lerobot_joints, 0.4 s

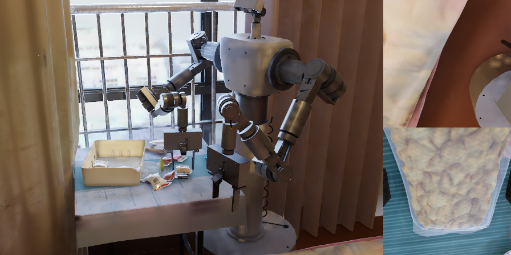R joints 156 -95 -150 -85 60 116 15, 340 -59 34, 0 1 -100, 87 -49 0, 81. L joints -125 -84 107 -110 -23 140 -30, 487 422 136, 2 -2 -100, 1 -100 2, 94. Camera 1296 1410 860, -53 -78 -34, -83 56 0
{"right_j1.pos": 156.1, "right_j2.pos": -94.9, "right_j3.pos": -149.9, "right_j4.pos": -85.0, "right_j5.pos": 59.9, "right_j6.pos": 116.4, "right_j7.pos": 15.2, "right_grip.pos": 86, "left_j1.pos": -125.2, "left_j2.pos": -84.4, "left_j3.pos": 106.8, "left_j4.pos": -110.3, "left_j5.pos": -22.8, "left_j6.pos": 139.6, "left_j7.pos": -29.7, "left_grip.pos": 100}

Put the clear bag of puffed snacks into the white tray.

{"right_j1.pos": 152.7, "right_j2.pos": -95.4, "right_j3.pos": -146.2, "right_j4.pos": -84.6, "right_j5.pos": 54.4, "right_j6.pos": 118.7, "right_j7.pos": 11.2, "right_grip.pos": 77, "left_j1.pos": -125.2, "left_j2.pos": -84.4, "left_j3.pos": 106.8, "left_j4.pos": -110.3, "left_j5.pos": -22.8, "left_j6.pos": 139.6, "left_j7.pos": -29.7, "left_grip.pos": 100}
